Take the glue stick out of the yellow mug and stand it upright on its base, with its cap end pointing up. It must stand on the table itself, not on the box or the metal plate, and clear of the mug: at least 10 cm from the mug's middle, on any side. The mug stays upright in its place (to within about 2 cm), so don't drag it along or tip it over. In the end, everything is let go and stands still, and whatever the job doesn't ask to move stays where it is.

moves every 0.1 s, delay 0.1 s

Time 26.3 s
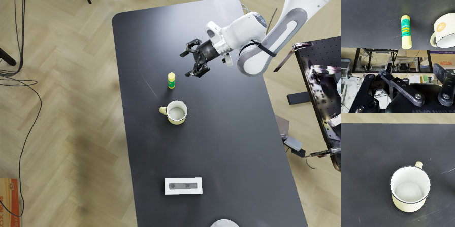C573 R509748376426565483523500403084e640645399

R498499500
R498499500
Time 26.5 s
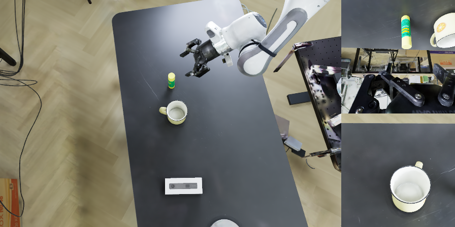C573 R509748376426565483523500403084e640645399

hold
hold
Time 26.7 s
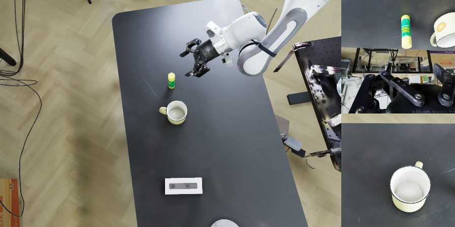C573 R509748376426565483523500403084e640645399

hold
hold
